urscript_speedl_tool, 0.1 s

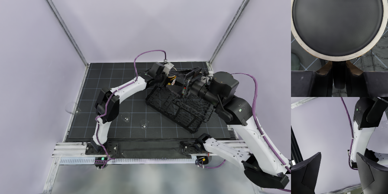R 100 414 323, -68 19 71, -8 94 -33, 63. L 110 702 524, 55 63 55, 70 0 -71, 15. Camera 856, -2 87 50, 100 2 0

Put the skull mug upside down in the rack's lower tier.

speedl(in_tool([0.000, 0.000, 0.000, 0.00, 0.00, 0.00]), a=5) # right
rq_move(72) # right
speedl(in_tool([-0.088, 0.003, 0.068, -0.02, -0.01, -0.03]), a=5) # left
rq_move(255) # left
